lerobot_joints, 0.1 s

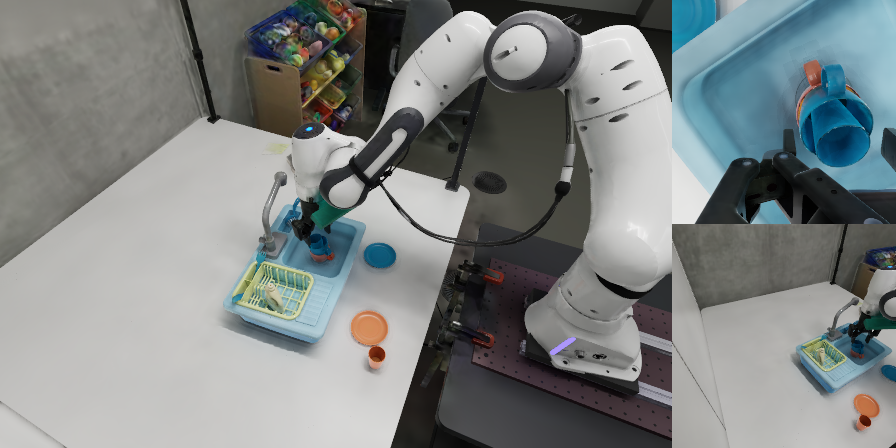R joints -32 45 27 -107 -32 142 43, 613 -56 121, -3 0 -100, 44 90 -1, 67. Camera 295 543 907, 27 -62 -74, -92 -40 0
{"j1.pos": -32.0, "j2.pos": 44.6, "j3.pos": 27.2, "j4.pos": -107.4, "j5.pos": -32.3, "j6.pos": 142.2, "j7.pos": 42.7, "grip.pos": 76}

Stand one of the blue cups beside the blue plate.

{"j1.pos": -31.1, "j2.pos": 46.3, "j3.pos": 26.4, "j4.pos": -105.9, "j5.pos": -33.6, "j6.pos": 143.4, "j7.pos": 44.1, "grip.pos": 75}
